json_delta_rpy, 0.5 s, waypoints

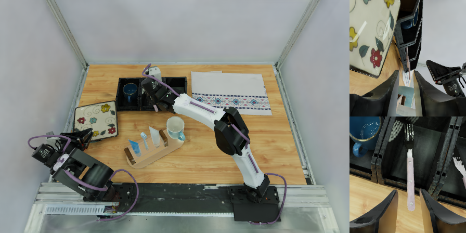R 412 127 150, 75 31 -58, 34 -94 -5, 28. L 235 402 123, 95 -16 -27, 26 -7 96, 20. Camera -167 10 952, 50 2 -86, 1 -100 -1

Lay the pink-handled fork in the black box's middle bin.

{"right": {"position": {"x": -0.2, "y": -0.4, "z": -0.1}, "rotation": {"roll": -0.4, "pitch": 0.1, "yaw": 0.0}, "grip": 0.34}, "left": {"position": {"x": 0.2, "y": -0.4, "z": -0.4}, "rotation": {"roll": 0.1, "pitch": 0.4, "yaw": -0.3}}}
